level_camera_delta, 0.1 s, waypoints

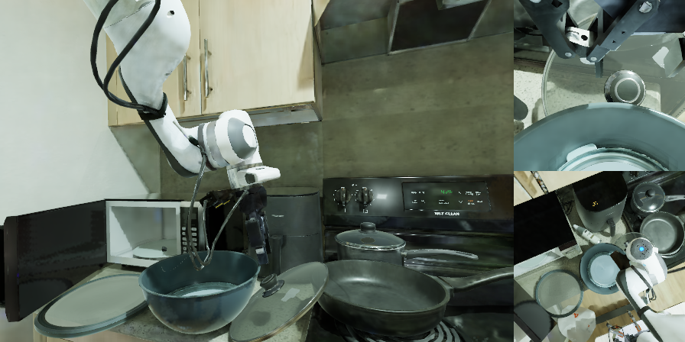R 15 191 588, 20 98 -4, -15 0 -99, 66. Camera 359, 0 -2 100, 100 3 0

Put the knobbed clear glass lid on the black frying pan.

R507544502501500500500
